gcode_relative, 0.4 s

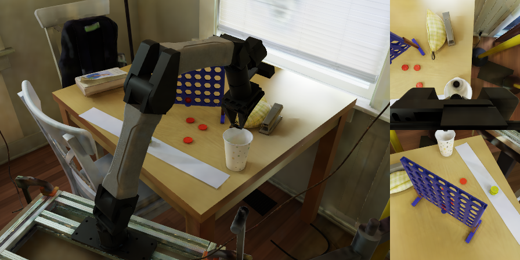R 405 -174 155, 35 -13 -93, -36 -93 -1, 28. Camera -405 -364 726, 75 30 -59, 37 -93 0

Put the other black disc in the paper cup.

G91 G1 X-2.1 Y-1.5 Z-31.2 A0.1 B1.0 C-0.6 S12.1
